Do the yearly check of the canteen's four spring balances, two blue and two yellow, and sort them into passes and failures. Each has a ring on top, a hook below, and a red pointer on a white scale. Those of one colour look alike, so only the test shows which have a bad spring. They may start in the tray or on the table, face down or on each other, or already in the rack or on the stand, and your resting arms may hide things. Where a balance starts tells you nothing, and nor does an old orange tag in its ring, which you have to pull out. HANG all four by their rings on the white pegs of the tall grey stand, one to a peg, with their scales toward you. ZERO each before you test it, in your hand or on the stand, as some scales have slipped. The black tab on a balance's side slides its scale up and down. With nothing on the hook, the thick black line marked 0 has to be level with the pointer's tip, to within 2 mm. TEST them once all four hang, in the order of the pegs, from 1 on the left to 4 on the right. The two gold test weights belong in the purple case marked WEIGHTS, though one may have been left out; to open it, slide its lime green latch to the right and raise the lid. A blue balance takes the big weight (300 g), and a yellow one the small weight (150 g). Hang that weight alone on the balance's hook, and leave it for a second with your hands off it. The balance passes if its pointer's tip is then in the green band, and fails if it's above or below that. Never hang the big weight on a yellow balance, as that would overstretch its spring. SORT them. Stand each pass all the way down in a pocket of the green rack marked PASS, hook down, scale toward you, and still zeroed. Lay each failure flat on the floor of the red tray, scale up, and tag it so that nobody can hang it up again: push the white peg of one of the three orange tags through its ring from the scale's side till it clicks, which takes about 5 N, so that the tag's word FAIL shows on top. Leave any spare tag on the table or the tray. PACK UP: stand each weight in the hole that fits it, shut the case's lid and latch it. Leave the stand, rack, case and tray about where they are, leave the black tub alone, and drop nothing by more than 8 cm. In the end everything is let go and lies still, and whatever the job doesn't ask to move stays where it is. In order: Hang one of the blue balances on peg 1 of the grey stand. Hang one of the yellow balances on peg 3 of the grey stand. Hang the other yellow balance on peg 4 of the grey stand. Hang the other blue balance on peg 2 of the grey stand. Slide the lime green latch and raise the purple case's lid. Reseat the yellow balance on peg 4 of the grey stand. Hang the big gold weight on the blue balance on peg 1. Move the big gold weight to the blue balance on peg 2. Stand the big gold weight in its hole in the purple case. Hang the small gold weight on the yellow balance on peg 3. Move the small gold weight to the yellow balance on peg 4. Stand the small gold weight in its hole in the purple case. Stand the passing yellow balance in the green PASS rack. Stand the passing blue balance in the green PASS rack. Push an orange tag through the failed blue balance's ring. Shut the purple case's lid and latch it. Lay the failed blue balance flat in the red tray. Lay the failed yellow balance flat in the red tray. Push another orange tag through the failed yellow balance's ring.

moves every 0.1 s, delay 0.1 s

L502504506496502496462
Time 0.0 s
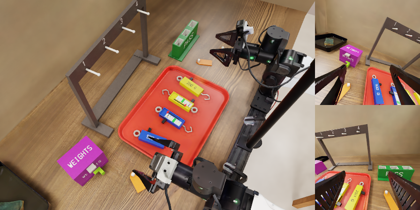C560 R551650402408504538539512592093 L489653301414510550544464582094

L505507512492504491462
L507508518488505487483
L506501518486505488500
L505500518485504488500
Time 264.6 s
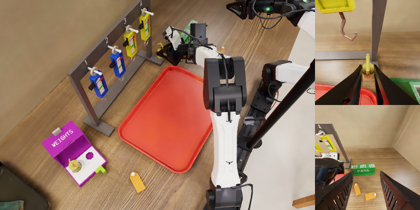C560 R563630431423533555557498582057 L505681415422545543551507586024

R468513487497503500500 L485471468502505501500
R470515489496504500500 L476465468501506502500
R472516491496505500500 L473471467499507503500
R472517490496505499500 L475480466496508503500
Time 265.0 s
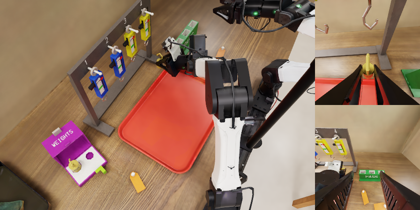C560 R552629425419530551553498585057 L501678404422544545553507585024

R482517495496506499500 L484484477496508502500
R482515494497506499500 L485484478497508502500
R477514490498505499500 L484482476499509502500
R471514485498503499500 L479481470498509502500
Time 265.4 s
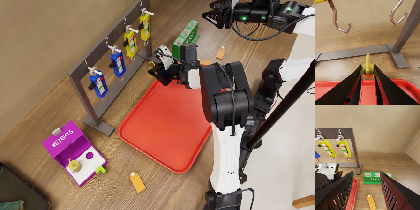C560 R541631419418530549551499586057 L493679393424545547557513581024

R481514492498505499500 L483481478498508502500
R482511492499505499500 L484482480498509502500
R478507488500504501500 L485484478499510503500
R471509483 L481485471498510503500
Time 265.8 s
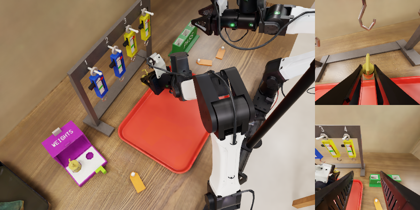C560 R531634414418532548551499586057 L486679383425546548561517578024

R480506489499504500500 L485485479499508502500
R481502490500504501500 L486485480499509503500
R476495487501503504500 L485484479500510503500
R469494482501502504500 L481486471498510503500
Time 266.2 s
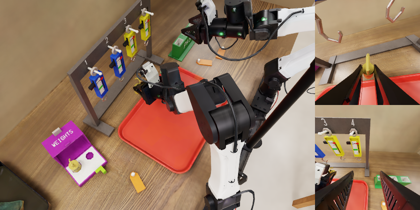C560 R524638409419534548550498586057 L480680374426546549563520575024

R478496487500503503500 L486485480499509503500
R478496488500503503500 L488485482499510503500
R474494485501503504500 L488485480500512504500
R468496480501502504500 L483486472499511504500
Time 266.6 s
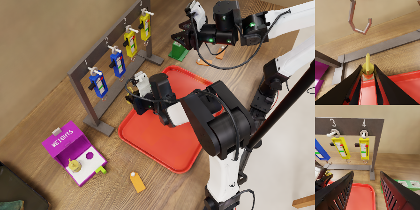C560 R515638404418532547549498587057 L473680364428547550566524572024

R478497486500503503500 L488486480499510504500
R478497487500503503500 L490486482500511504500
R474495485500502504500 L489486481500512504500
R468497479500501504500 L484487473499512505500
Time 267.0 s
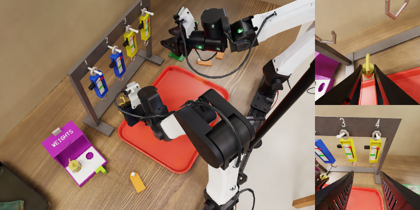C560 R506639398417531547549498587057 L467681354429548551568528568024

R477498484500502503500 L489486482500511505500
R478497486500502503500 L491486483500512505500
R475496486501502504500 L490486481500513505500
R469497482501501504500 L485486473500512506500
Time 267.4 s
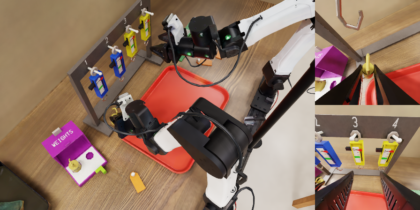C560 R497640393416529546548498588057 L461682344430549552570531564024

R478499485 L491485483501512506500
R485499496 L492485485500513506500
R489496504500502503500 L489485483500514507500
R487496508500502503500 L483486475499513507500
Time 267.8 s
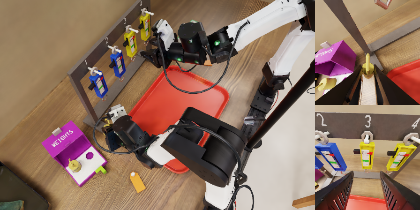C560 R490641389416528546547498588057 L453683332432549554572535560024

R490498507 L490486485500512507500
R493498505 L490488490500514506500
R496496501 L488491492500514506500
R496495500 L484492490500512506500
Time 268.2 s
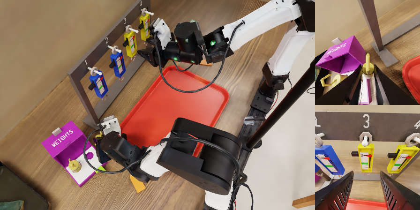C560 R488642391416528547549498587057 L449682324432548556573539556024

R496495500 L485492494500511505500
R497496499 L488490498501511505500
R497497500 L491489502502510505500
R498500500 L494492503502509504500
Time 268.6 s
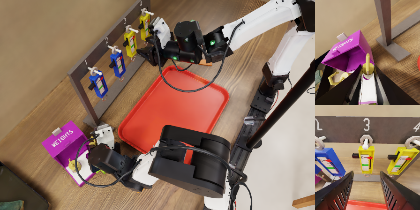C560 R488641391416527547549499587057 L444683319434548558575542552024

L496494503502508503500
L496494502502507504500
L495493501503506504500
L495493501503506504500
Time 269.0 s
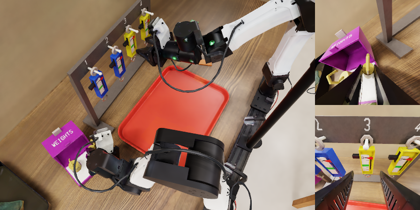C560 R487641391416527547549499587057 L444686317435548559576542549024

L495494501503506503500
L496492503503506503500
L496489505503506504500
L496487506503505504500
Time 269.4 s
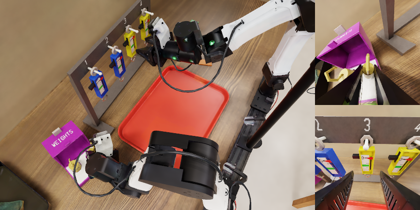C560 R487641391416526547549499587057 L443687316436548560577542549024

L496487506503505504500
L496488506503505504500
L496488506503505504500
L497490505502504503500
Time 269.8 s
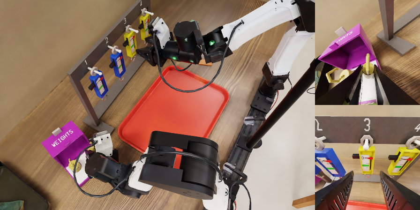C560 R487641391416526547549499587057 L443686316436547561577542548024

L499493504501503502500
L500496502
L500497501
L499498500
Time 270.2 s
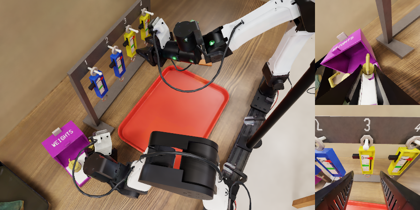C560 R487641391416526547549499587057 L443685317437545564577543546024

L499498500
L499498499
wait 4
R492501504 L499499498
R483503509501501499500 L498500497500500502500
R478506512 L499500497
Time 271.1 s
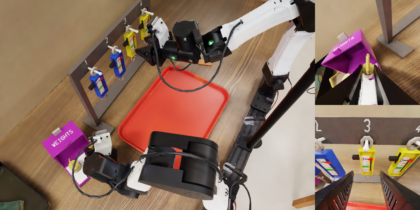C560 R486640392416526548549499587057 L442685317437544564577544546024

R477507512
R482506509 L502503500
R486504506 L502503501
R493502502 L502503501
